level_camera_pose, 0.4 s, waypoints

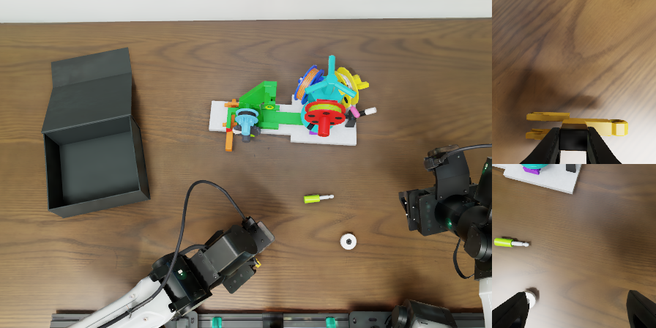R 295 707 190, -15 83 54, 97 3 22, 63. L -17 845 108, 38 86 33, 65 1 -76, 16. Camera 915, -2 94 33, 100 2 0
R574677298485583554597503522063 L496711277538586533565501424016

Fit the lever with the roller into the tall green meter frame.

R554703285492599507596506528064 L468688291526584548588500453000
